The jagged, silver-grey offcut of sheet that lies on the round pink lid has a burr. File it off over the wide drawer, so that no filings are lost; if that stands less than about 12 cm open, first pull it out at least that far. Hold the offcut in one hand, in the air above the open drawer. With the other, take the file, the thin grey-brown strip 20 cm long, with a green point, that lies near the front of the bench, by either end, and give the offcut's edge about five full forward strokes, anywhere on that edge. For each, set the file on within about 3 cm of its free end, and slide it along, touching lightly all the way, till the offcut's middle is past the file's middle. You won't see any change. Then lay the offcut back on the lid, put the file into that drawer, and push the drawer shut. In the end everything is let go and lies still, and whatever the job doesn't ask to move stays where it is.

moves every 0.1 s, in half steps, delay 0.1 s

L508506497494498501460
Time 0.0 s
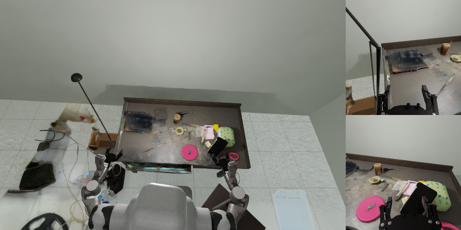C561 R582765330479524595597499522071e566745192 L412769336528527592596500471071e416744196

L515514494486496502460
L534528487470494504460
L548538481458492506461
L565542476449492507472
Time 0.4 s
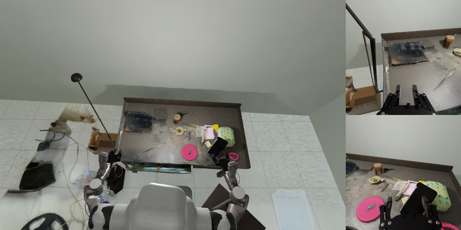C561 R582765330479524595597499522071e566745192 L414773335524538589597499475028e416743195

L573548475443490510489
L580546482443492508500
L556520496470496502500
L526492512e488512526
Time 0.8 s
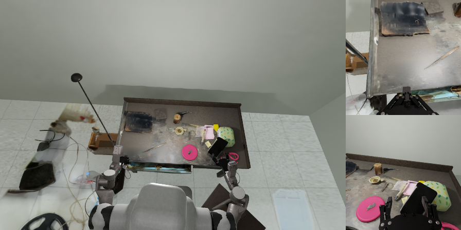C561 R582765330479524595597499522071e566745192 L427785328513574566599496484000e416750205

L505496503e482496503
hold
hold
hold
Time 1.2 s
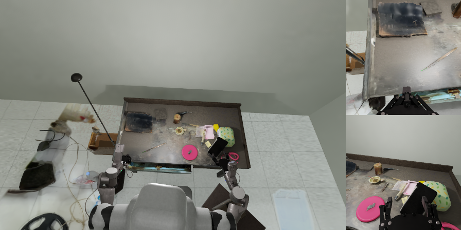C561 R582765330479524595597499522071e566745192 L429785329513575565599496485000e415752208

hold
L509506495492500501500
L515514492484498502500
L534526487471494506500
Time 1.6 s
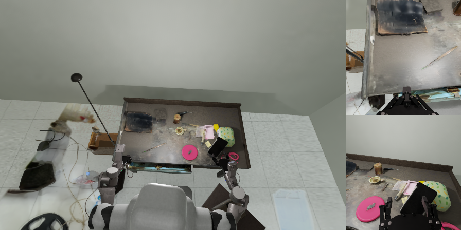C561 R582765330479524595597499522071e566745192 L429785329513576564599496485000e415752209

L543544476453492513500e392498635
L567566460442490517500e371478686
L583586446432490520500e299376802
L588606427441490523500e336388780
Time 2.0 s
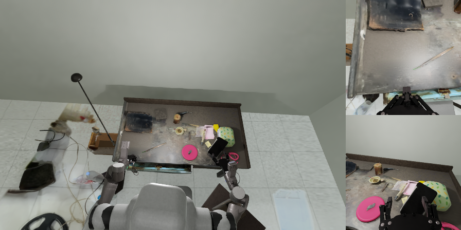C561 R582765330479524595597499522071e566745192 L441787331515581556599489489000e400750224

L553638393446486534500e395410727
L516656385467482539500e457450636
L520644400492484531500e504496558
L535612436507494517500e530524510
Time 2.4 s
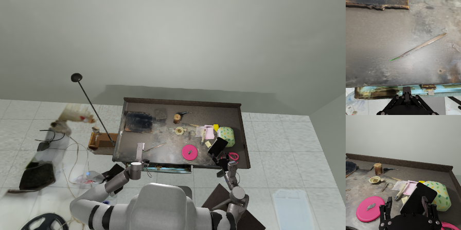C561 R582765330479524595597499522071e566745192 L457799325510589544599492494000e386743251

L550580467508504503500
L525558504506502501500
L510558511
L499546524
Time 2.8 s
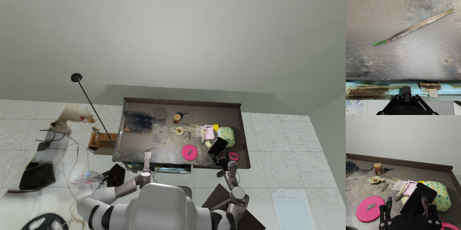C561 R582765330479524595597499522071e566745192 L464818318503587550600500495000e393748252

L498538527e520514495
L499526518e517514490
L497520508
L496510503
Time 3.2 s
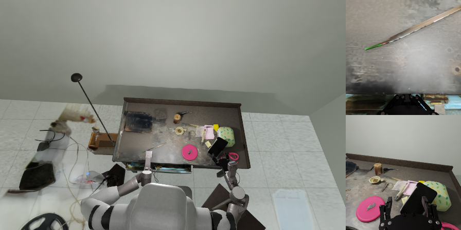C561 R582765330479524595597499522071e566745192 L465825322502587550600500496000e396751252

L496504503
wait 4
L498500498
L499500494
L499500482500502500500
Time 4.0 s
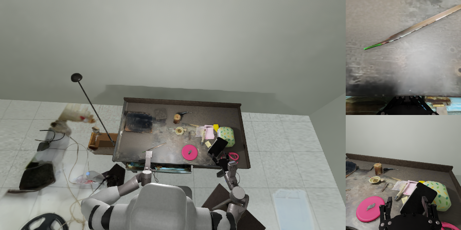C561 R582765330479524595597499522071e566745192 L464826322502587550600500496000e396751251

L498500470500504500500
L499502452496514501500
L500506433492524501500
L500512413490534503500e459472468
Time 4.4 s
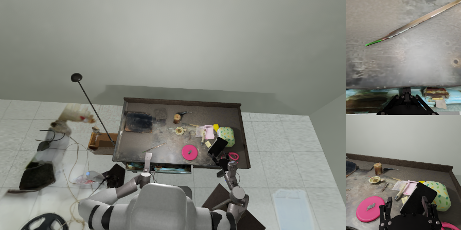C561 R582765330479524595597499522071e566745192 L464824318505586551599500490000e393749250

L498512405488540504500e455466468
L496512400486542504500
L494512400486542504500
L493512408486538504500
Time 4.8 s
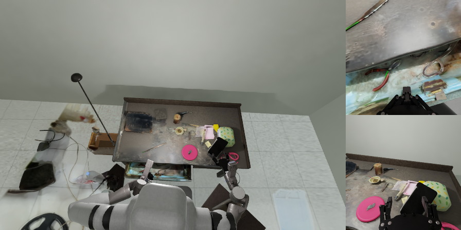C561 R582765330479524595597499522071e566745192 L464824304517588544593501463000e384742246

L492512418488534504500
L493510438490524503500
L493510454492516503500
L496506474496508503500
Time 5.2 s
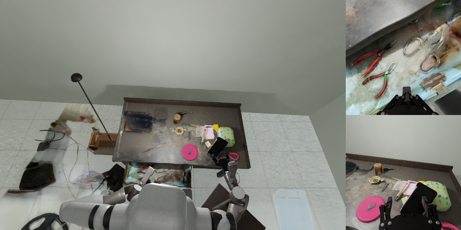C561 R582765330479524595597499522071e566745192 L464825293523590536584500447000e379736246

L497506482
L498506486
L498506486
L498506486
L498506486
L498506486
L498506486
R494504501497494496460 L499500490
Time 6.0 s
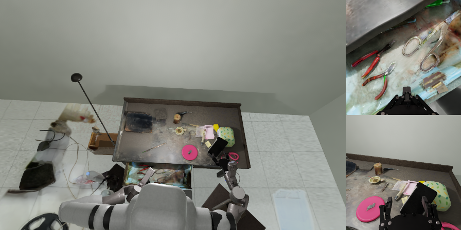C561 R582765330479524595597499522071e567745192 L464825291524590536583500444000e378735246

R490506503495488491460 L499494494
R481516507489476481471 L499480506496502501500
R471522508486466474491 L501466518496504503500
R461528512483456466500 L501448538499508504517
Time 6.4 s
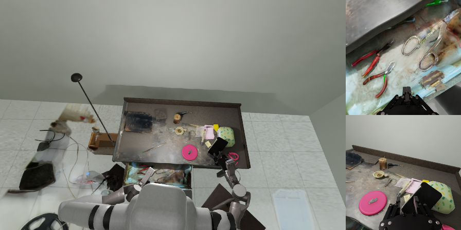C561 R579767331470532590594492534031e574744195 L464823291523592533582500443000e378734247

R458530514480450462500 L503438550499512504517
R456530516480446460500 L501432563497518507513
R458530516480446458500 L500432567497522507500
R458530516480446458500 L501438577497522507500
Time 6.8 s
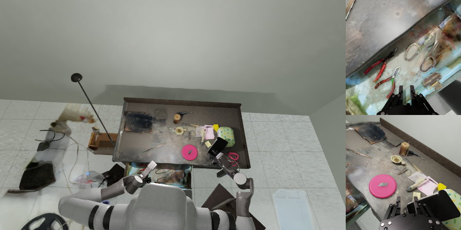C561 R570774333452554570571478566031e594739206 L464812298522594526575500434016e378733253

R458528516482446458500 L500446581497520507500
R460528516482448458500 L497458591499518506500
R462528518480448458500 L493468594497518507500e511464587
R462524520482446460500 L491472594497516508500e507434604
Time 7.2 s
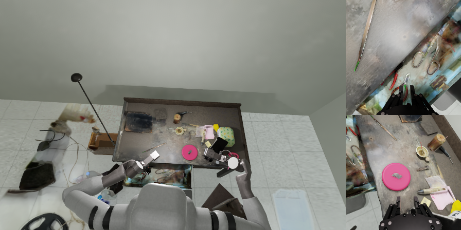C561 R562780334449574544539474588031e610731225 L464804310522596519566500424016e380732262

R463520526484446460500 L488472597497518510500
R458516530484448462500e476500643 L487480591497518510500
R452516531483448464500e477468649 L486486585497516510500
R458520528487446464500 L490500570496514515500
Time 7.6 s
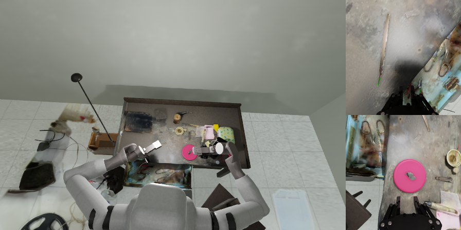C561 R553788336464593510491486599031e610728255 L463800329519598511554499416016e383718283

R464524527492446461500 L490508560494514517500e547444572
R467530525501444465500 L493516551492514517500
R467536523506442471500 L493518551494512517500
R470540516507450477500e458480561 L496520541494510515500
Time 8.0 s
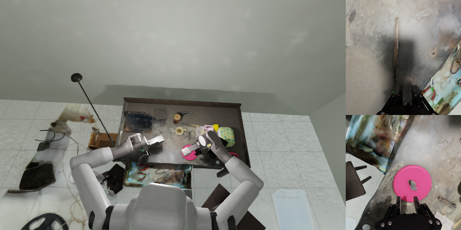C561 R545795340487599496452497588031e603718278 L462802339509600504545499411016e392708297

R471540512510454482500 L497518537496510513500e557454548
R483528510508468489500 L496512529497506510500e546454538
R486520504505480493500 L493504523499504508500
R495508505501490496500e492480517 L495502511
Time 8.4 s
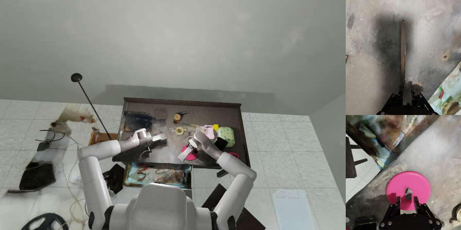C561 R540802342499600499429499571031e597717286 L461805345501600500540499409016e401702305

Re498480512 L499502504
R503496506
hold
hold
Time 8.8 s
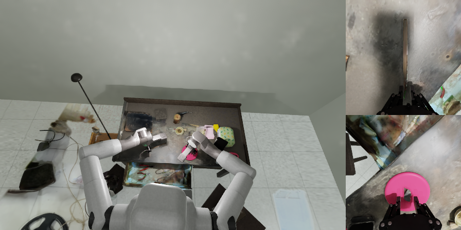C561 R540803342500600500427500569031e596715288 L461806346500600500540499408016e403701306

hold
R501510506502502500500 L499508504
R501516508 L499516504502498502500
R503518506 L498518502
R500518502e494480513 L501518496e513488508
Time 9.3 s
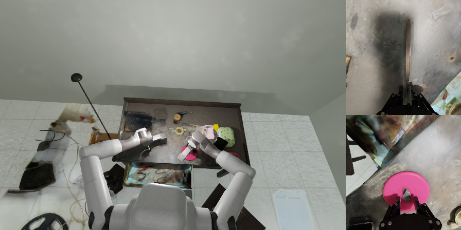C561 R540804343500600501428500569031e596715289 L461807347500600501540501409016e404701306

R500518500e494474515 L500516498e516480510
R505512503 L495512505
R502510502 L496510503
R500512500 L500510500
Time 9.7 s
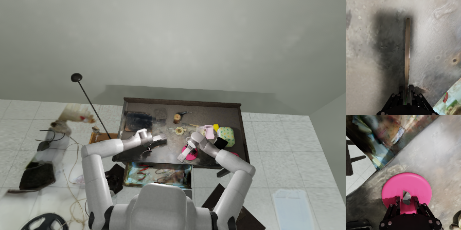C561 R540807343500600500428500569031e595712291 L461810346500600500541501409016e406700307

R500508498e497490507 L500510498e509490505
R500504498e497488507 L500506498e507488505
R502504498
R502504498
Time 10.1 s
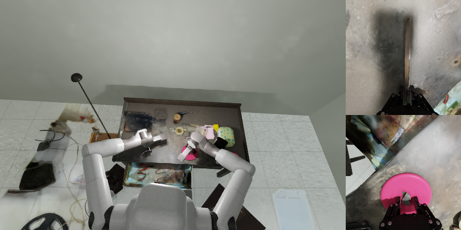C561 R540808344500600501428499569030e594711291 L461811346500600500541500409015e407699308

R500504498
R500504498
R502504498
R502504498
R502508498500502500469 L498504500500500500484
R502510498500502500469 L498508500500500500484
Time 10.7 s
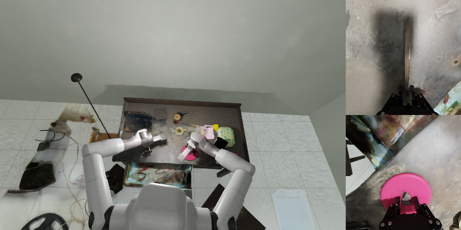C561 R540808344500600501428499569025e594711292 L461811346500600501541501409012e407699308

R501508496498500500481 L500506500500500500492
R501508496498500500482e497494505 L500504498500500500492e505494503
R501508496500500500482 L500504498500500500492
R501508496 L498504498
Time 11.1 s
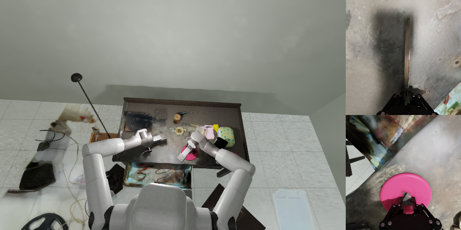C561 R540808344499600501428499570019e594710292 L461811347500600501541501409009e407698308

R501508496 L497504496
R501508496 L499504496
R501508496 L499504496
R501508496 L497504496
R501508496 L497504496
R501508496 L499504496
R501506496500502500490 L499502496
R499504496502504502490 L499498496
R499498494505510505490 L499490496501502496492
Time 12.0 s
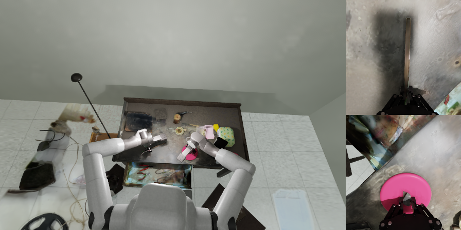C561 R540808344499600501429499570019e595710292 L461811347500600501541501409009e407698308

R499494492507514507490 L500482498501502494492
R497490490510516511490e529488480 L498474500501502494492e490464497
R495486493512518514490e533486475 L500470498503502493492e490460497
R499482494514520512490 L499474494505504493492
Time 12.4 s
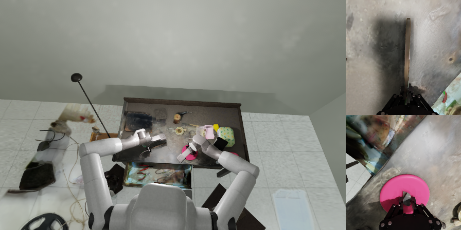C561 R539807343494599508437490577019e599709288 L461808346504600502540500408009e405694307

R499482492512520512490 L502482486503504492492
R492486487510520515490 L502492473503504492492
R492490485510520517490 L503498467503504492492
R487492480510520517490 L506502461503504490492
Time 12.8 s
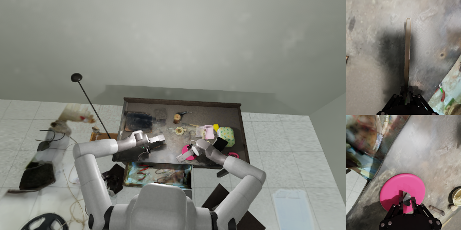C561 R538804343486597519451477584019e605708282 L461805343510599504537500407009e400691305

R484494476509520517490 L506502461503504490492
R482496472509518517490 L504504457501504490492
R484498472509518517490 L506504457503504490492
R482498470507518517490 L504506459503504490492
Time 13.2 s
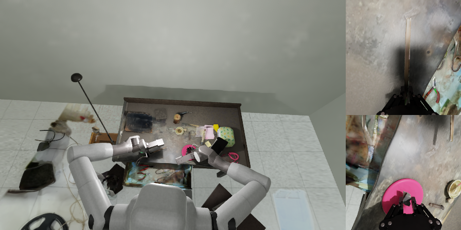C561 R536802340479594528464466587019e609710276 L463805337516599506535500406009e395692302

R482498472507518519490 L506506457501506490492
R482496472507518519490 L504506457501504492492
R486498470507520519490 L506504457503504492492
R484498472507518519490 L506504457503504490492
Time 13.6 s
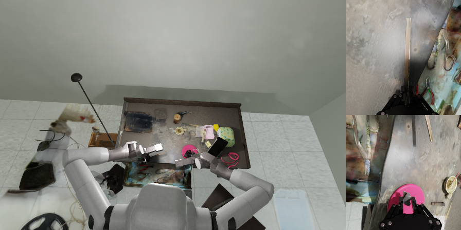C561 R532801335472588537481457588019e613712269 L464806329523597507532500405009e390693298

R484500470505516520490 L506506457501504490492
R484498472505516520490 L504506457501504490492e469520470
R484498472505518521490 L504504457503504490492e469522468
R484498470505516521490e508516460 L508504456501502490492
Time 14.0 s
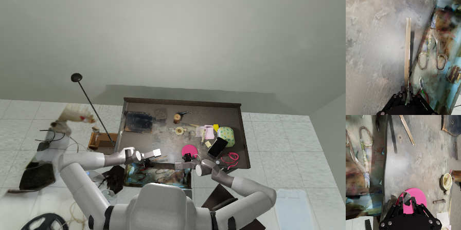C561 R528800331464580547501450586019e615714261 L465807321530595509528500404009e384695292

R484500470503516522490 L508504458503504490492
R484500470503516522490 L506504457503504490492
R484500470503514522490 L504504455501504490492
R484500470503514524490 L506504457501504490492e477518467
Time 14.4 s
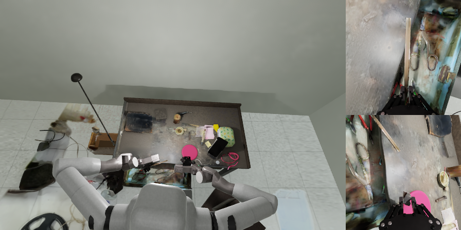C561 R525799326458572555519447583019e616717255 L466807313537592510526500403009e379697287

R484500472503514524490 L504504457501504492492e477522465
R484502470501512522490 L508504454501502490492
R484502470501512524490 L508502458503504490492
R484500472501512524490 L506504459501504490492
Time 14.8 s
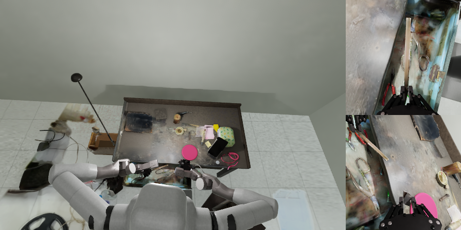C561 R521798323453564561534449579019e617718251 L467808307543590511523501403009e376700282

R486504470501512524490 L506504459501502490492
R484504472501512524490 L509502466501502492492e486516474
R484506470499512524490 L512502470499502494492e491518477
R482502472499510524490 L518498483
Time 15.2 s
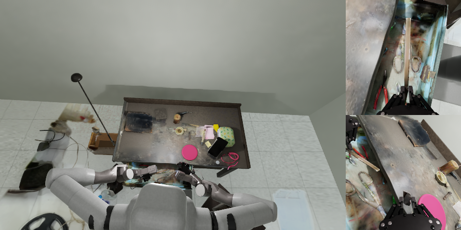C561 R518797318448551568551455573019e616721248 L469808299549586511520501402009e373701278

R484502472502510526490 L521496493
R484502474502510526490 L525492503
R484506472499508524490 L527492502
R482502472502506526490e489526477 L527492504
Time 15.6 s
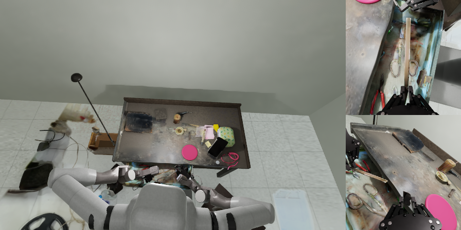C561 R514796313444540573564465568019e614725246 L473807298550586511520500402009e374704279

R482502472502506526490e486528476 L527492504
R486504476499506522490 L525492504
R487502480499506520490 L521494503
R492500487500504514490 L514496502
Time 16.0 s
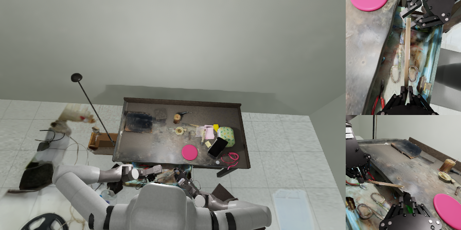C561 R511796309441530575571474566019e612729243 L477806299550586511520500402009e377705282

R492502489499502508490 L508498501
R497502494
R497500496
hold
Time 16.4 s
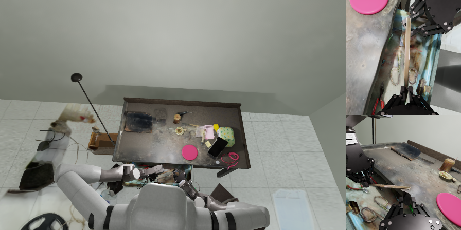C561 R510796307441526576574480564019e611731242 L479806300551586511520500402009e378706283

hold
hold
L502506498
L503512495501500504492
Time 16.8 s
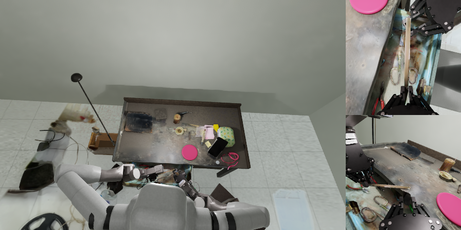C561 R510796307441526576574480564019e611731242 L479806300550586511520500402009e378706283

L503512495
L506506497
L512498502
L521490505498500502492
